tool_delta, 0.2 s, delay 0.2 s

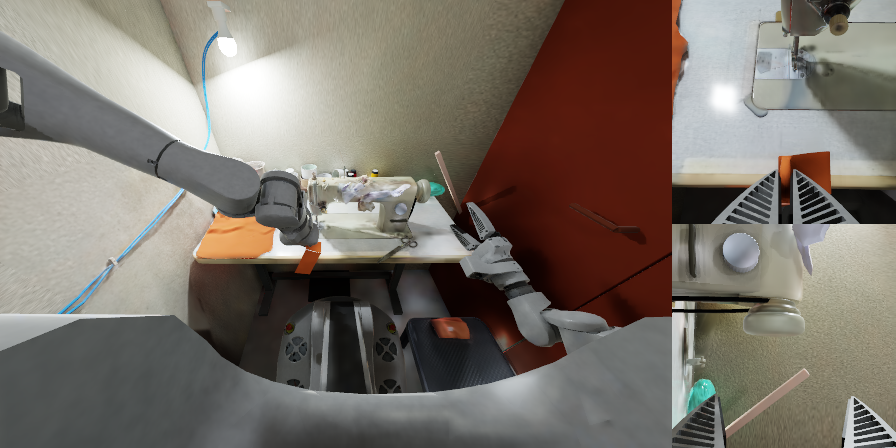R 426 382 508, -15 -21 97, 0 -98 -21, 100. L -98 453 454, 0 85 53, 100 -1 1, 8. Base. Camera 544, 0 63 78, 100 0 0

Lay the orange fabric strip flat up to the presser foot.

R500500500500500500500 L510499522500508500493 B500500500
